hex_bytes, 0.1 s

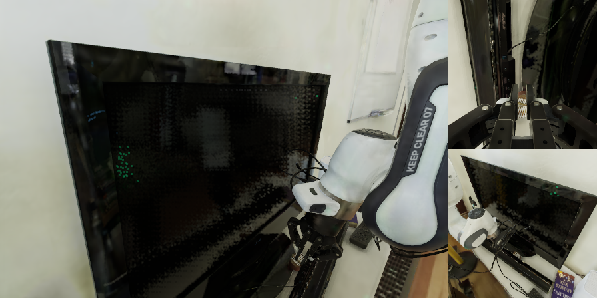R 201 417 437, -21 97 15, -78 -26 57, 13. Camera 535, 0 30 95, 100 -2 0

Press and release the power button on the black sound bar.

7FF8077DE80F7FD7FE641
